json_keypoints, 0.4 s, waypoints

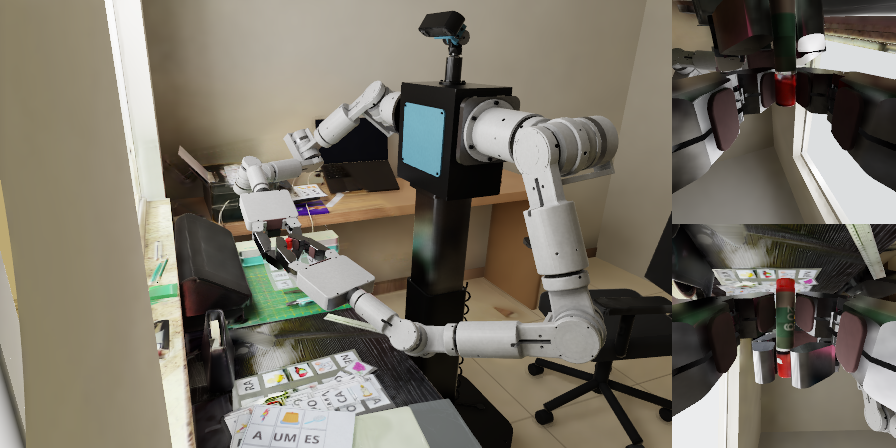R 471 -10 164, -4 90 -44, -100 -3 2, 24. L 476 -25 225, 34 -92 18, 94 35 3, 25. Camera 752 1148 711, -32 -88 -34, -94 34 0
{"right": {"points": [475.4, -118.2, 216.5, 492.9, -9.6, 163.8, 449.0, -11.0, 164.7]}, "left": {"points": [434.7, 85.8, 203.4, 496.6, -17.0, 225.7, 454.8, -32.7, 224.5]}}

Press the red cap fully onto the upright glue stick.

{"right": {"points": [474.1, -116.9, 217.7, 491.7, -8.3, 165.3, 448.1, -9.5, 166.2]}, "left": {"points": [434.9, 85.4, 195.8, 496.6, -17.5, 218.1, 455.2, -33.1, 216.9]}}
